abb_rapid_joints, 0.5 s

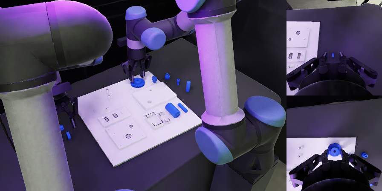R joints -190 -67 113 -135 -90 -3, 553 -214 47, 0 0 -100, -13 -99 0, 43. L joints -202 -64 102 -101 -97 166, 474 168 57, -47 6 -88, 12 99 0, 43. Camera -272 427 835, 59 -48 -65, -63 -77 0
T_ROB_R: MoveAbsJ [-189.9,-67.4,112.9,-135.4,-89.9,-2.9], vmax, fine, tool0;
T_ROB_R: g_MoveTo 43.2;
T_ROB_L: MoveAbsJ [-202.3,-64.1,102.5,-100.9,-97.0,166.4], vmax, fine, tool0;
T_ROB_L: g_MoveTo 43.0;

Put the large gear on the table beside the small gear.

T_ROB_R: MoveAbsJ [-190.0,-66.7,113.4,-136.3,-89.9,-3.0], vmax, fine, tool0;
T_ROB_R: g_MoveTo 43.3;
T_ROB_L: g_MoveTo 43.1;
